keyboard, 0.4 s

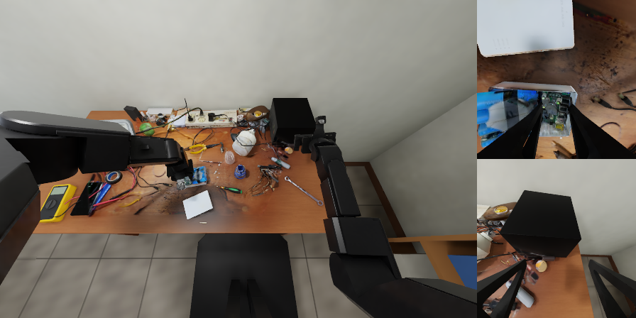R 293 502 395, 8 53 85, 99 -13 -2, 99. L -241 640 261, -1 98 -18, -96 -6 -27, 41. Base. Camera 668, 0 87 50, 100 0 0

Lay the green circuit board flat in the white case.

L> f5 s1 i6 j1 x5
